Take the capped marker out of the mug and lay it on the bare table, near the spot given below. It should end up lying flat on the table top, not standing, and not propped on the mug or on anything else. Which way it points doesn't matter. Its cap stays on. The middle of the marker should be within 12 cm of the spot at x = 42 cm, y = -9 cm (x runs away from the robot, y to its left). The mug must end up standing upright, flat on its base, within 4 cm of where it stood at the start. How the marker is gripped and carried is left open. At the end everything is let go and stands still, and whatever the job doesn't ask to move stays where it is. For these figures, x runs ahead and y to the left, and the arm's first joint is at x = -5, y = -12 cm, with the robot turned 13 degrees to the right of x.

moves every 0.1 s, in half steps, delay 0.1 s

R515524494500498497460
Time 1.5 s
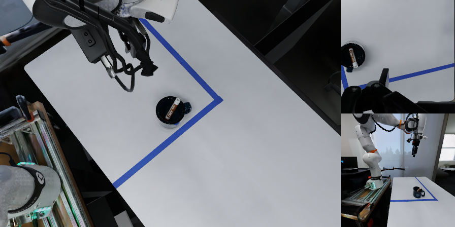C574 R464634335479596520449472581090e385557248

R528548487498496496460
R543570480498494493460
R553584475496492492460
R557588473497490490466
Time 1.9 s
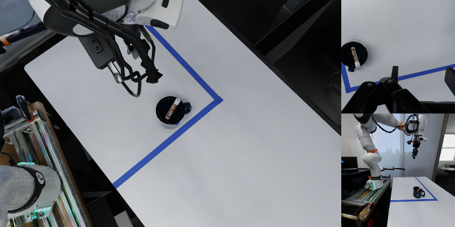C574 R467640334480596519448473581061e386557249

R544566479498492493477
R543566478496490492487
R546568477497490490500
R550576475497490488500
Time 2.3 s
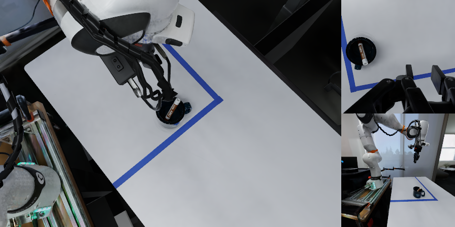C574 R473652331482597517445476580032e391557252

R540562478497492490500
R540566478497490490500
R542570479497490490500
R546578477496488489500
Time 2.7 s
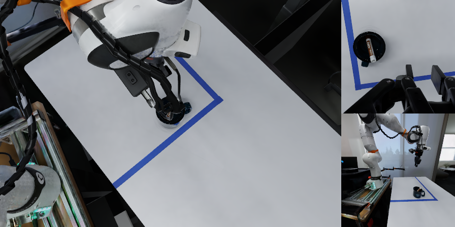C574 R479662329485598515441479578032e395557255

R538564481496490492500
R538568481497490490500
R540572481497488490500
R543582478497488488500
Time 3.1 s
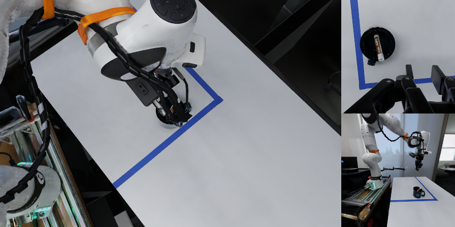C574 R483672327488598513438482576032e400558258

R533566480497490490500
R532570482496490489500
R534574483496488489500
R535584482495486486500
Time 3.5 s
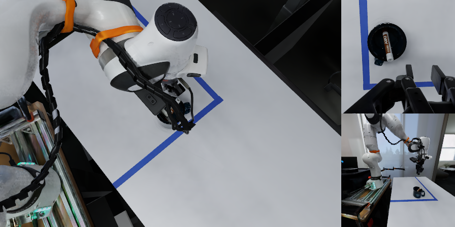C574 R488683325492599511434486574032e406559261

R528568484497488490500
R527574485496488489500
R527572485496488489500
R525574487494488488500
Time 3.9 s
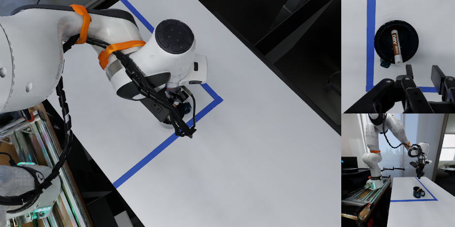C574 R491695323496599509430490571032e412561265

R523570487496488489500
R517548491496490492500
R516538492498490493500
R513530493499492492500
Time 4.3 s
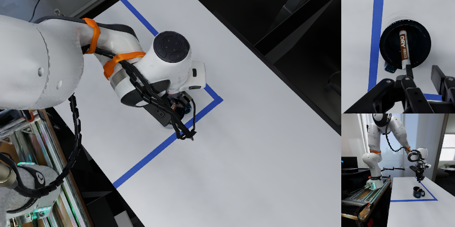C574 R493705322499600507427495568032e418564269

R512528494499492492500
R511526493498492493500
R508524493498492493500
R509518495499494494500
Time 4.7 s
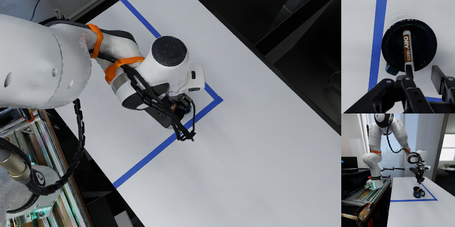C574 R493709322502600507425497566032e420565271

R508516496499494494500
R508516496499494494500
R507512495499494494500
R507512495498494496500
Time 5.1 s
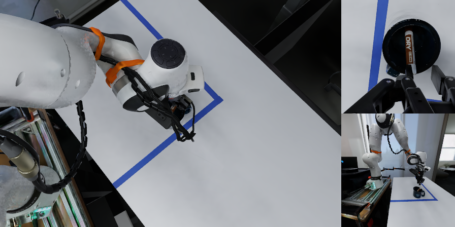C574 R494712322503600506424498565032e422566272

R505508497498496496500
R505506497
R507502498
R507500498
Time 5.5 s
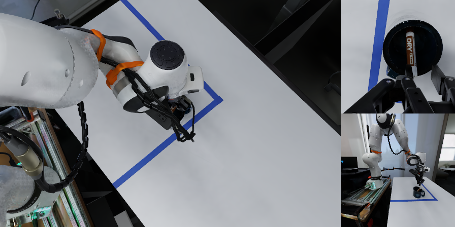C574 R494713321503600506424498565032e423567272

R507500498
R506498499
R504500498
hold
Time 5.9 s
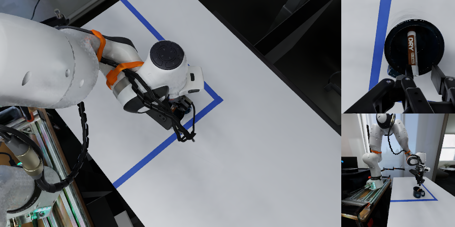C574 R495713321504600506423499564032e423567272

hold
hold
hold
hold
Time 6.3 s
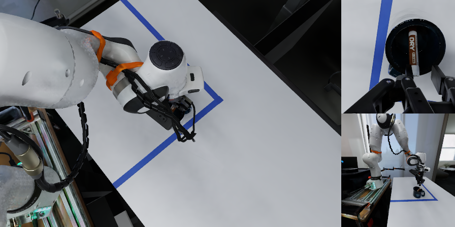C574 R495713321505600506423500564032e423567273

R501528498
R502556497
R502576497
R502566497
R506560499
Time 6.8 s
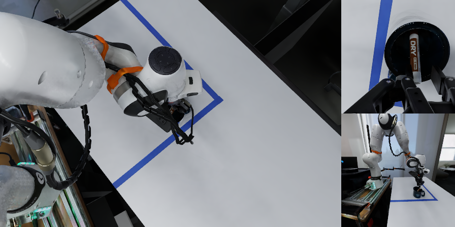C574 R494719320505600506423500564032e426569275

R509548502
R512540504
R512534507
R512530507
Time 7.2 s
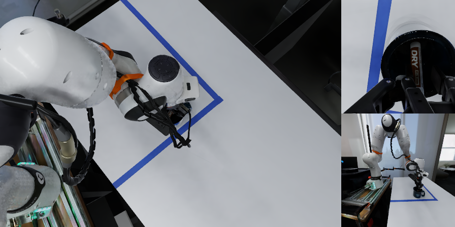C574 R493727320505600505423500564032e430573278

R512526507
R512524507
R512520507
R512518507
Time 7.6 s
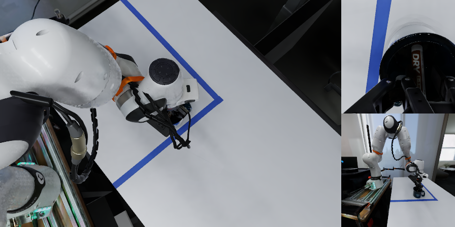C574 R494731320505600505423501564032e433575280

R511518506
R511514506
R511512506
R511508506
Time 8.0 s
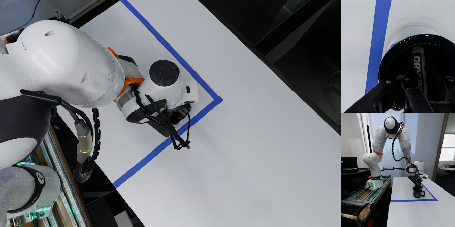C574 R494733320505600505423501564032e434577281

R511504506
R511502506
R511502506
R509502505
